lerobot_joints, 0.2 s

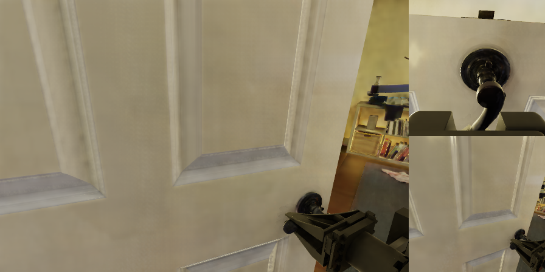R joints 43 119 42 76 68 89, 418 196 127, 91 -42 -1, -3 -4 -100, 13. Camera 337 542 393, 63 -72 -30, -76 -66 0
{"j1.pos": 42.8, "j2.pos": 119.1, "j3.pos": 41.9, "j4.pos": 75.7, "j5.pos": 67.7, "j6.pos": 88.7, "grip.pos": 18}

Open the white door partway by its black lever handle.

{"j1.pos": 43.6, "j2.pos": 117.8, "j3.pos": 39.8, "j4.pos": 76.5, "j5.pos": 66.9, "j6.pos": 89.9, "grip.pos": 0}
